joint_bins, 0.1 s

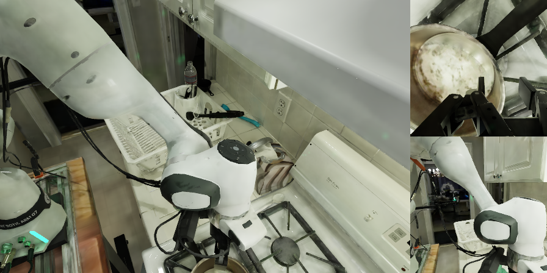R joints -18 21 -19 -126 -7 145 9, 427 -351 78, -12 -13 -98, 60 78 -18, 42. Camera 291 -523 712, 34 64 -69, 88 -47 0

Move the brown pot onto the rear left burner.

128 128 128 128 128 128 128 128
